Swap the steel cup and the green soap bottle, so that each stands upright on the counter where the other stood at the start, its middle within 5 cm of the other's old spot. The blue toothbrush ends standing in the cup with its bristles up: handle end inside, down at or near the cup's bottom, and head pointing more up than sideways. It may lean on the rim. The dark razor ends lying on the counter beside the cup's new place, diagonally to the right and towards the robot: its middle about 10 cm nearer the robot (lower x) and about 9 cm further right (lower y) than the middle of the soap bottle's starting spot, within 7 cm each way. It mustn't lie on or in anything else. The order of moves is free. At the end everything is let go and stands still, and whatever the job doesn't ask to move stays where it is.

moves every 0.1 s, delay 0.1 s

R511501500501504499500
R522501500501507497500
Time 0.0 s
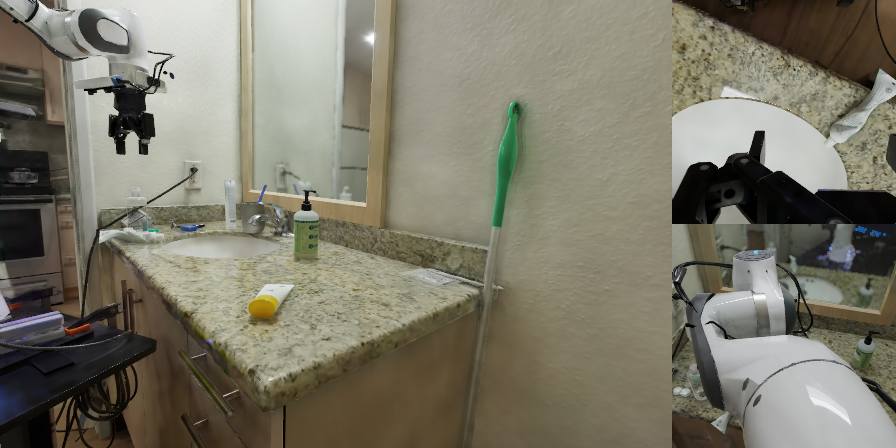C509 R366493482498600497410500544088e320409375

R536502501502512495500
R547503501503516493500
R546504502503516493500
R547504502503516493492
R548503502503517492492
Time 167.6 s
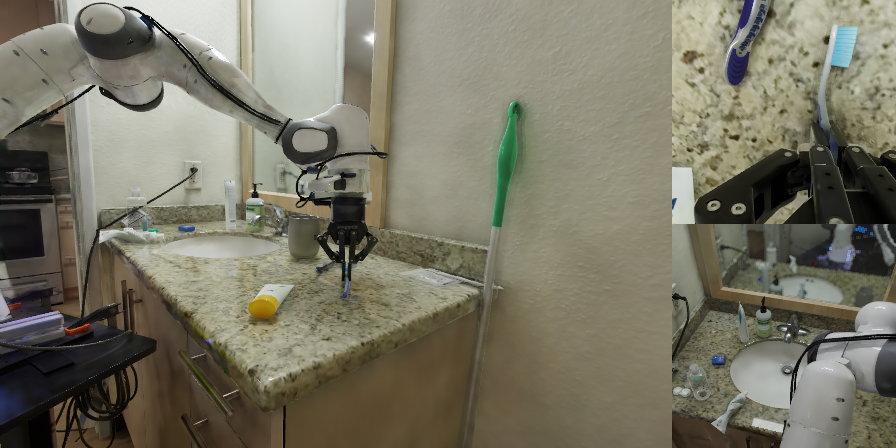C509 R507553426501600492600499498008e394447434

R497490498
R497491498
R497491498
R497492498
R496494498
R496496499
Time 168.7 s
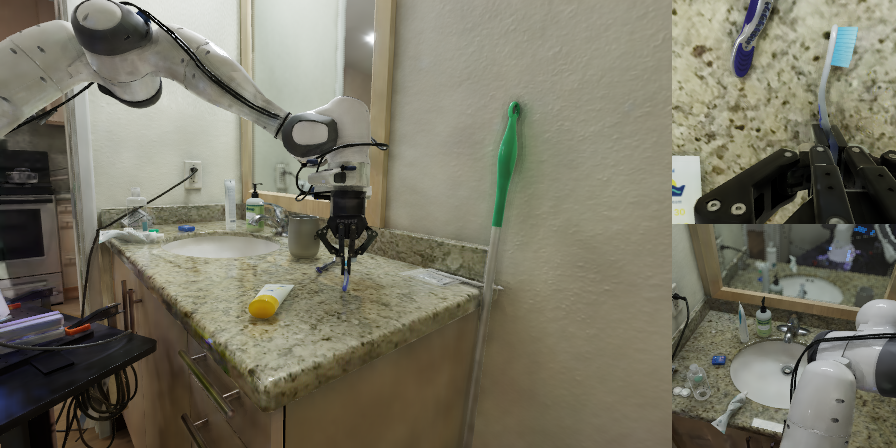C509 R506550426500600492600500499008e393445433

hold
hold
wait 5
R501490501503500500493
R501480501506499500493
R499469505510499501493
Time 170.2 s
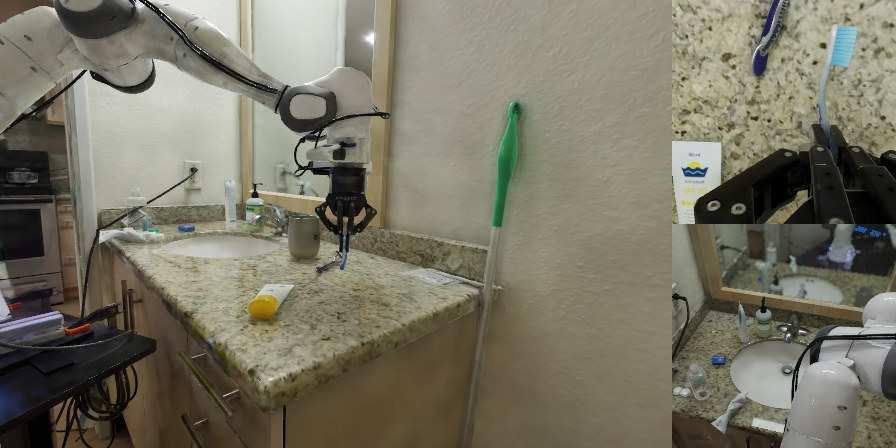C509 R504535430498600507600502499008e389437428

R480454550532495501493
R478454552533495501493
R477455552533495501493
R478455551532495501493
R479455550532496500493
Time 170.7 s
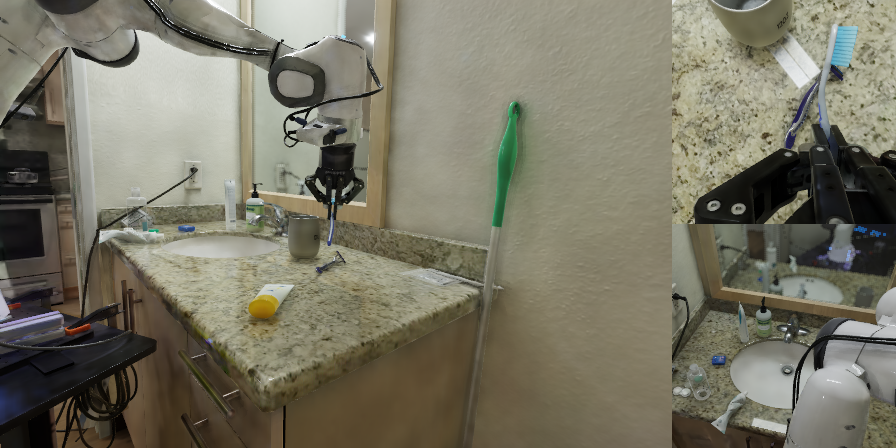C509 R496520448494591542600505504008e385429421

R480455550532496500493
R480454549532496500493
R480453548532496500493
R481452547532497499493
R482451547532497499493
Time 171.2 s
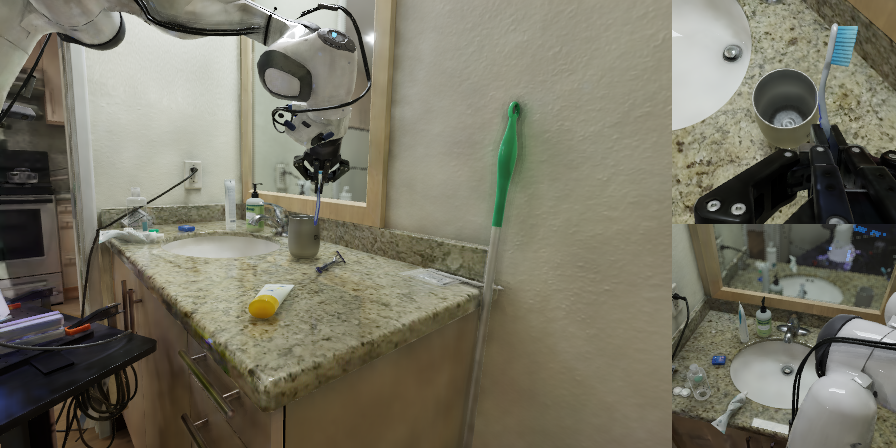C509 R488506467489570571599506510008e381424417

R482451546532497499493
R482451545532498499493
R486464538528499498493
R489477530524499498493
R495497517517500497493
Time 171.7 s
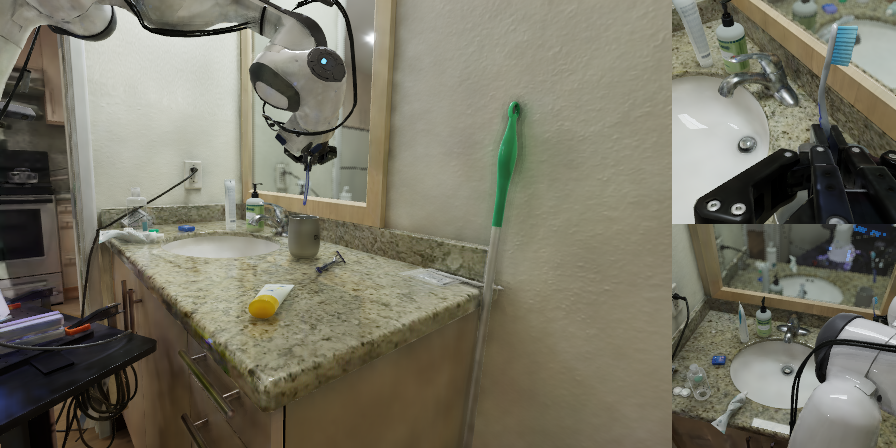C509 R480494484485543589599504515008e379422415

R501511506512501497493
R506520499508502497493
R511525497507502497493
R514529497506502497493
R516531498506502497493
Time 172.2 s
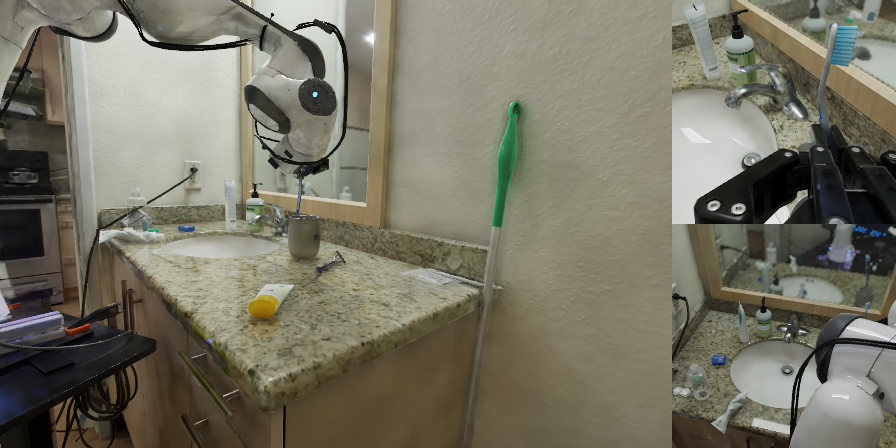C509 R476503485484538591599504516008e381423415

R516531499505502496493
R517530499505502496493
R517520500505503496493
R517517500505503496493
R518514500505503496493
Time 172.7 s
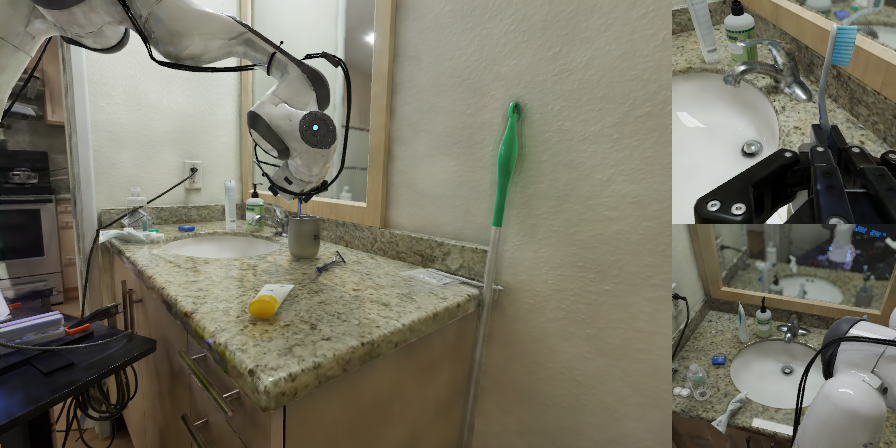C509 R476515484483537591598504517008e385428416

R518513500505503496493
R519511500505503496493
R519510500504503496493
R519508500504504496493
R520507501504504496493
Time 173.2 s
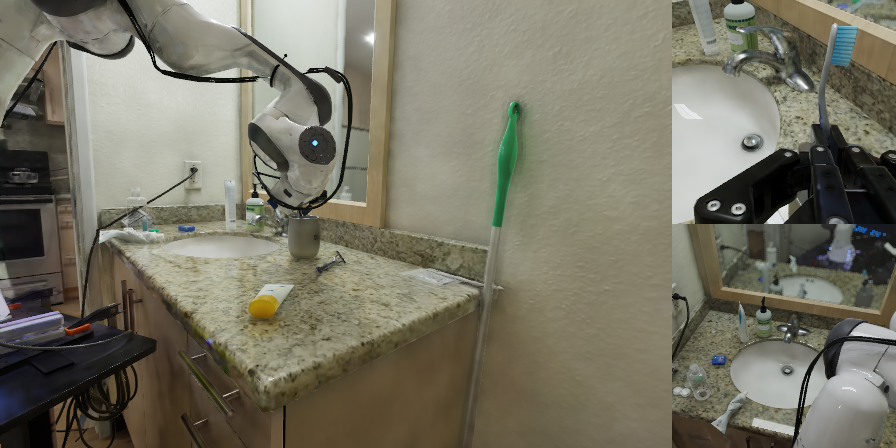C509 R476520483482537591598505517008e387430417

R520506501505504496493
R519507501505503495493
R519507501505503495493
R519505501504503496493
R520501501504503496493
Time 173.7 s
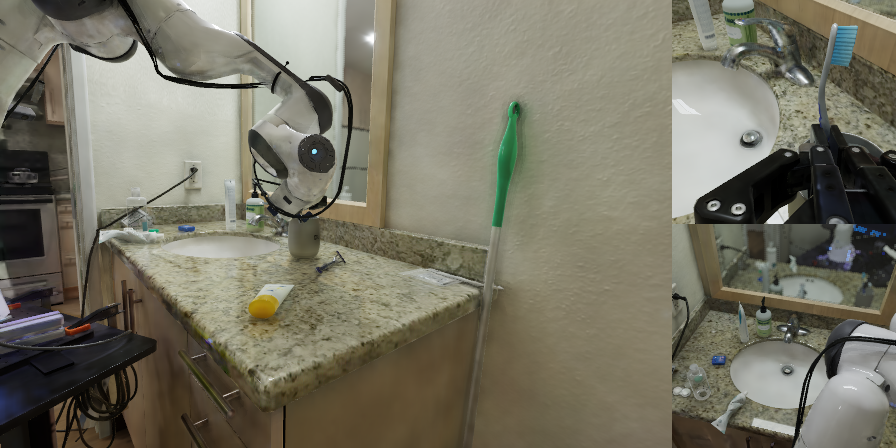C509 R475523483482537591598504517008e388431417

R520499501504503496493
R520497502504503496493
R520497502504503496493
R520497501504503496493
R518499501504503496493
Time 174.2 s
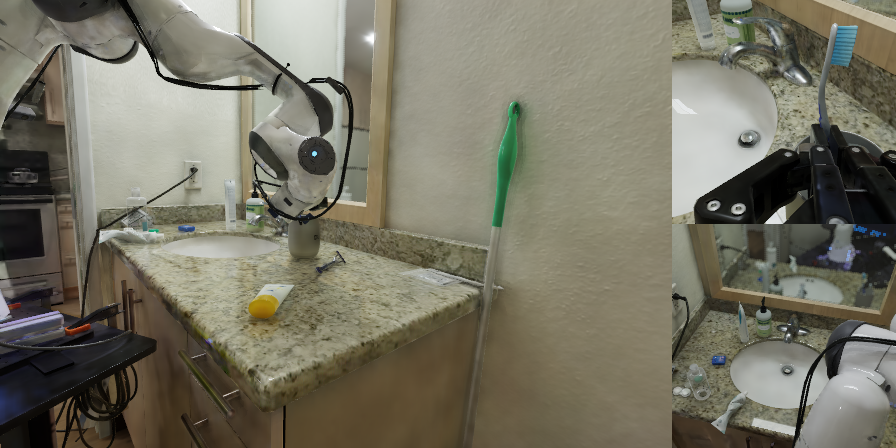C509 R477523483484536592599503516008e389432417

R512500500503502497493
R506502500
R502501501
hold
R499498502
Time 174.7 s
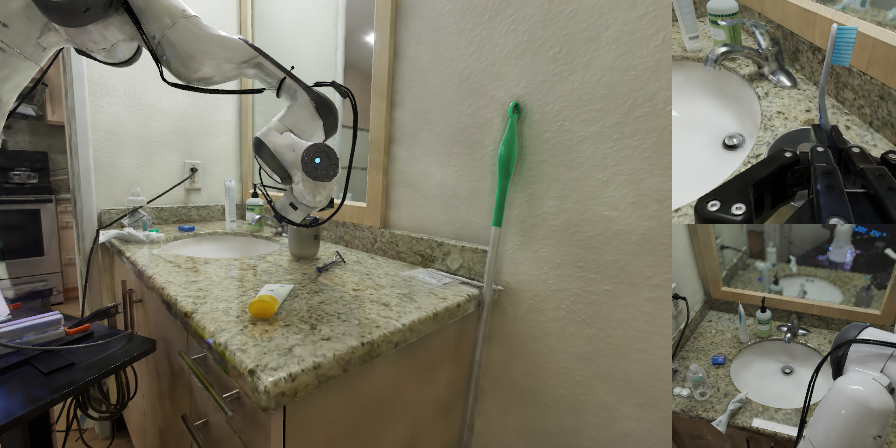C509 R481524483487534593599500514008e391433416

R498498501
R498499500
R498499500
R498499500
R498499500
R498499500
R498499500
R498499500
R498499500
R498499500
R498499499
R498499499
R498499499
R498499499
hold
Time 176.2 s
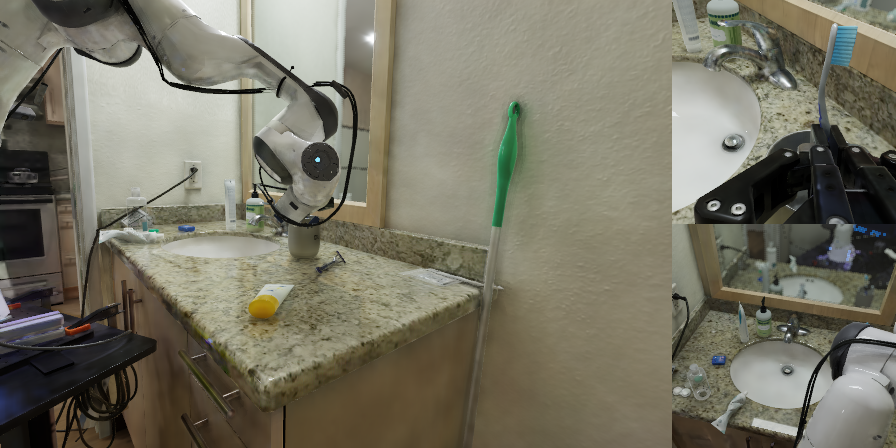C509 R481523483486534593599500514008e391433416

hold
hold
hold
hold
hold
R501500500500500500517
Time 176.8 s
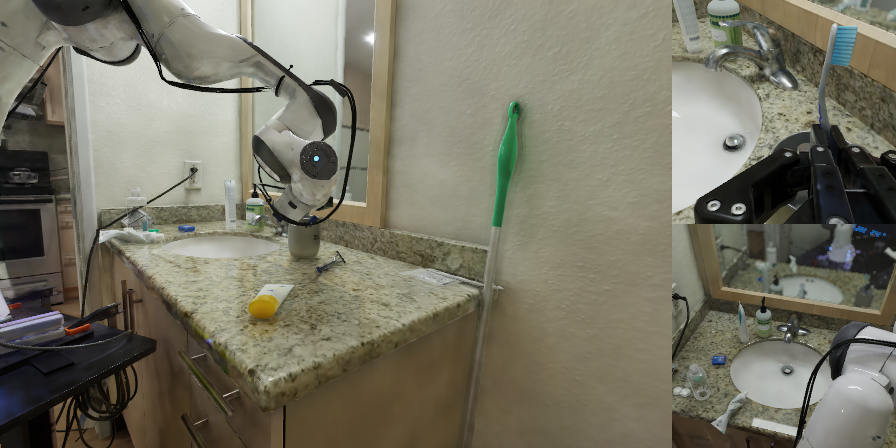C509 R480523483487534593599500514008e390433416

R501500500500500500517
R501500500500500500517
R501500500500500500508
hold
hold
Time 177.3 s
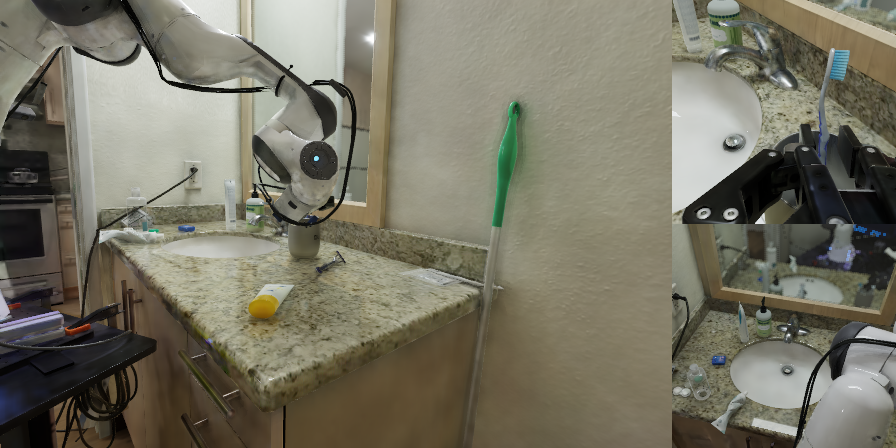C509 R480523483487534593599500514025e390432416

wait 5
R502495493
R503489485
R504476475500500500508
R504463468500499501508
R501452468500498501525
R498448470500497501518
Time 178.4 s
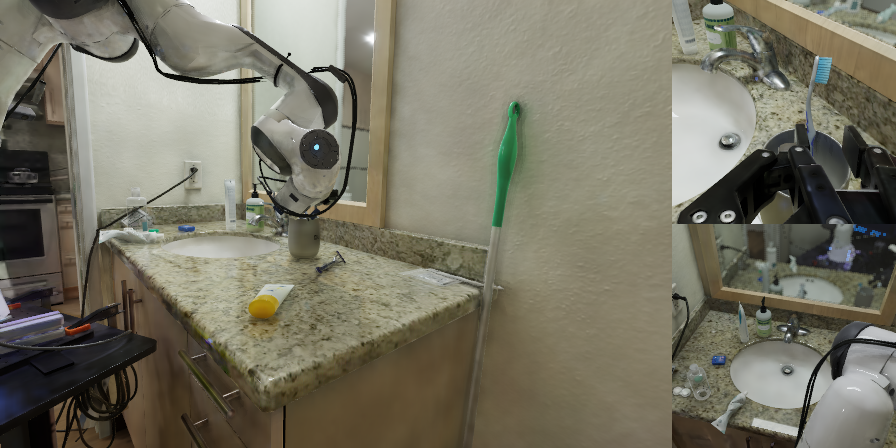C509 R483515476489534593599499512033e388430414

R495455478500497501527
R493464485499497502516
R492481491499496502511
R492493494499496502500
R492501495499496502500
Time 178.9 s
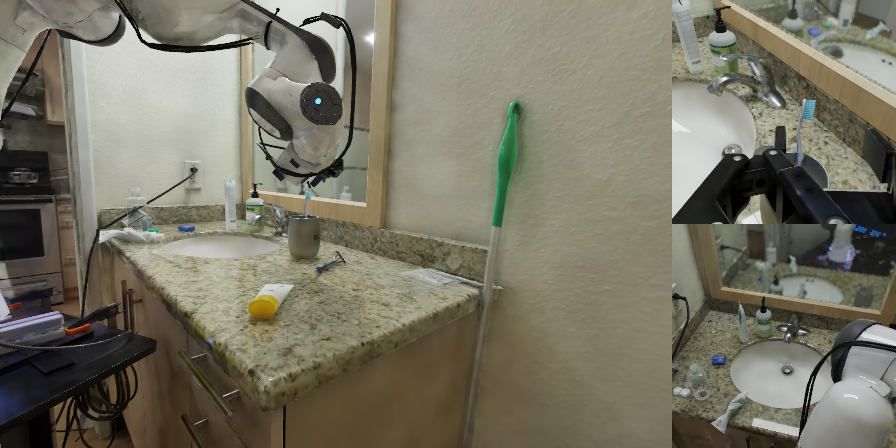C509 R484501472490534594599499511060e384425411

R493504495499496502500
R493504495499496502500
R493504495499496502500
R495503496499497501500
R498502497
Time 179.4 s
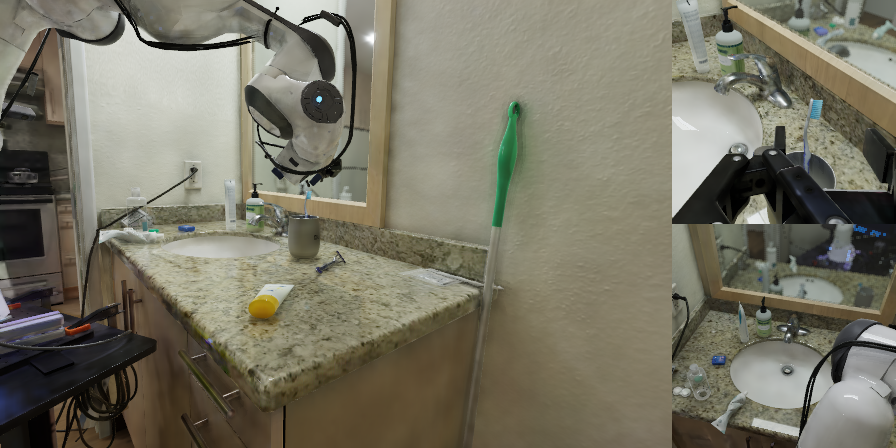C509 R482502471487534593599500514061e384425410

hold
R502500501
R502500502
R502501502
R502502501
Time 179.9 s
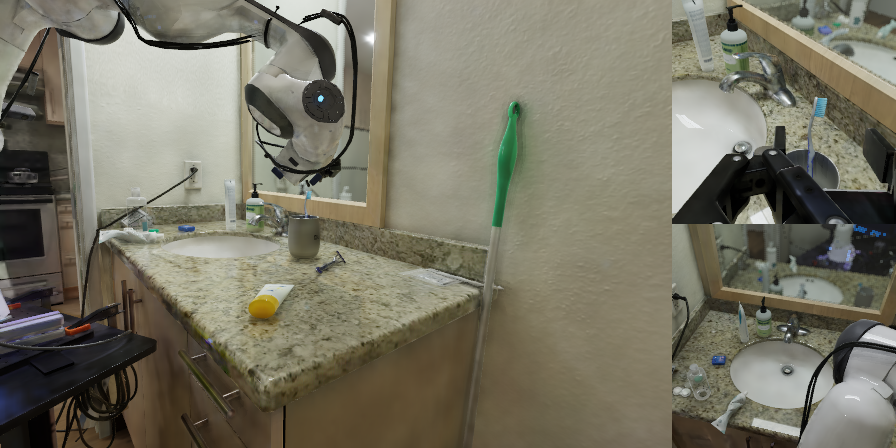C509 R482502470486534593599500515061e384425410

R502502500
R501502500
hold
hold
hold
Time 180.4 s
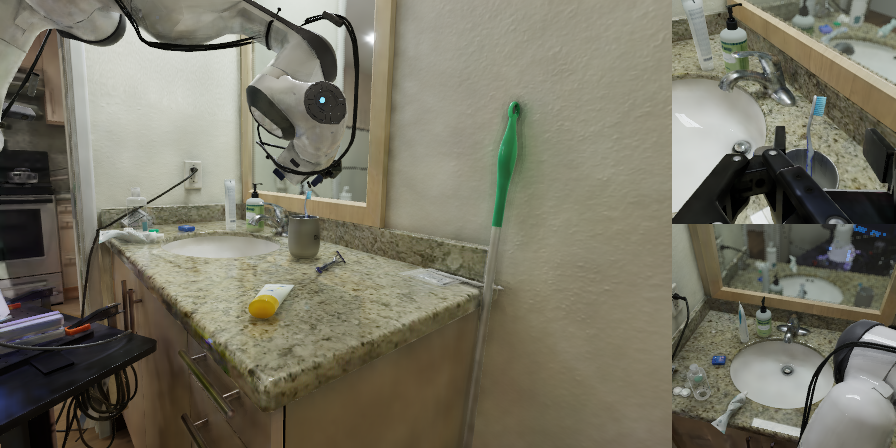C509 R482502470486535593599500515061e385426410

hold
hold
hold
hold
hold
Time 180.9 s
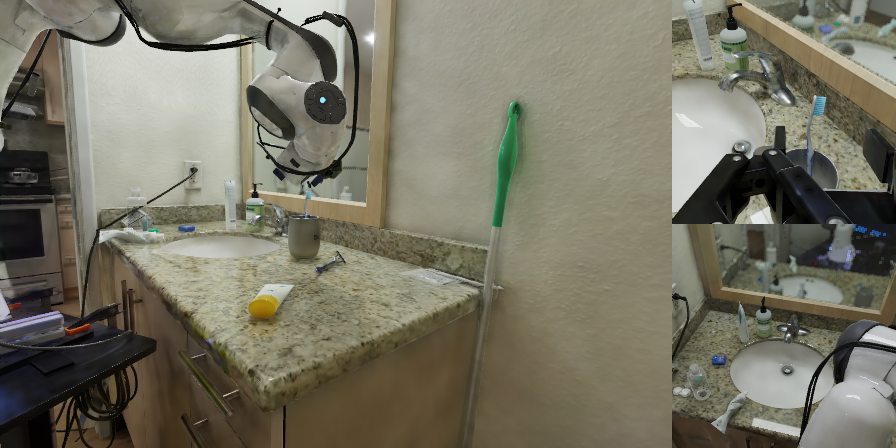C509 R482502470486535593599500515061e385426410

hold
hold
hold
hold
hold
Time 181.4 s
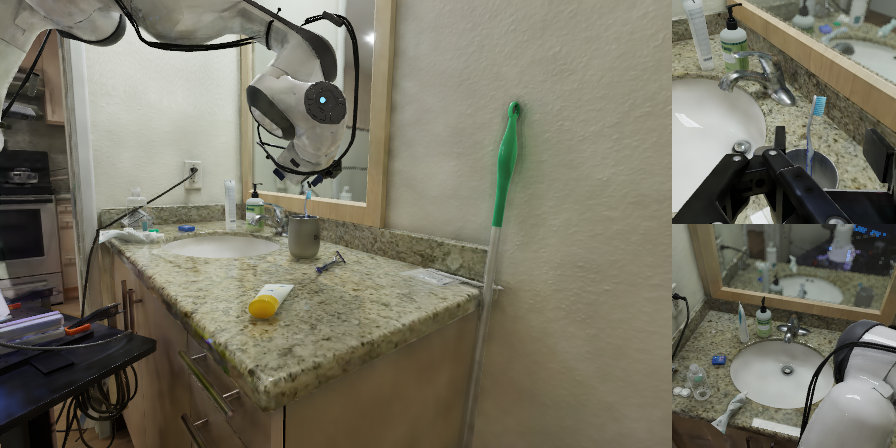C509 R482502470486535593599500515061e385426410

done
